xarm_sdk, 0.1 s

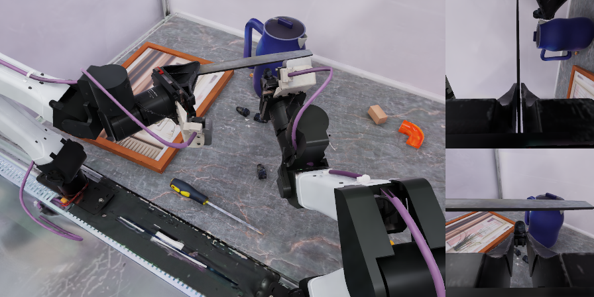R 319 -37 249, 73 64 23, 66 -75 2, 19. L 221 75 300, 91 -41 0, 0 1 -100, 5. Camera -205 -227 716, 54 31 -78, 50 -87 0
right.set_servo_cartesian([319.4, -36.7, 249.4, 6.0, -76.6, -144.7])
right.set_gripper_position(191)
left.set_servo_cartesian([221.3, 74.8, 300.1, -90.0, 0.6, -114.1])
left.set_gripper_position(53)

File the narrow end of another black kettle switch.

right.set_servo_cartesian([320.5, -39.6, 265.7, -0.1, -72.8, -139.9])
right.set_gripper_position(0)
left.set_gripper_position(0)
